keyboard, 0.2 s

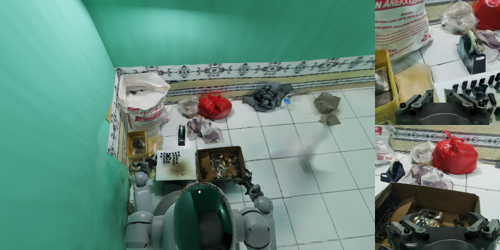R 347 1279 283, -27 55 79, 94 -2 33, 97. L -250 1372 422, 17 64 75, 98 0 -22, 19. Camera 1534, 0 90 44, 100 0 0

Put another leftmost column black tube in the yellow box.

L> d23 f2 s28 k1 e5
